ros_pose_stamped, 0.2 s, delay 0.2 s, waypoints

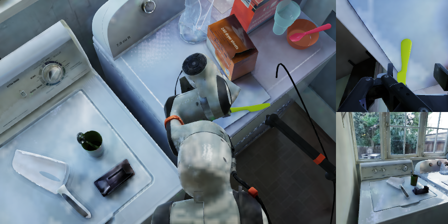R 429 -475 89, -22 -31 -93, 81 -58 0, 59. Camera 216 -5 1295, 25 -24 -94, -68 -73 0
pose: {position: {x: 0.4292, y: -0.4747, z: 0.0891}, orientation: {x: 0.873, y: 0.447, z: -0.173, w: 0.087}}
gripper: {position: 0.0592}

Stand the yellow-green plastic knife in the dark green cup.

pose: {position: {x: 0.4177, y: -0.4894, z: 0.0444}, orientation: {x: 0.873, y: 0.448, z: -0.172, w: 0.085}}
gripper: {position: 0.0589}
